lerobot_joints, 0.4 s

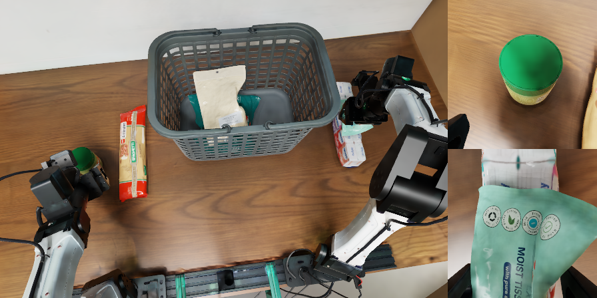R joints -27 112 82 -43 -8 -18, 392 -426 92, 33 -3 -94, -13 -99 -1, 62. L joints 17 65 25 -2 0 -1, 301 345 108, 72 22 -66, 30 -96 0, 97. Camera 21 -1 830, 39 -5 -92, -13 -99 0
{"right_j1.pos": -27.4, "right_j2.pos": 111.6, "right_j3.pos": 82.3, "right_j4.pos": -43.4, "right_j5.pos": -7.7, "right_j6.pos": -17.7, "right_grip.pos": 56, "left_j1.pos": 16.6, "left_j2.pos": 64.8, "left_j3.pos": 25.1, "left_j4.pos": -2.3, "left_j5.pos": 0.2, "left_j6.pos": -0.9, "left_grip.pos": 88}

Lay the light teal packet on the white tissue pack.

{"right_j1.pos": -27.2, "right_j2.pos": 111.8, "right_j3.pos": 81.7, "right_j4.pos": -43.1, "right_j5.pos": -7.4, "right_j6.pos": -17.7, "right_grip.pos": 73, "left_j1.pos": 16.6, "left_j2.pos": 64.8, "left_j3.pos": 25.1, "left_j4.pos": -2.3, "left_j5.pos": 0.2, "left_j6.pos": -0.9, "left_grip.pos": 89}
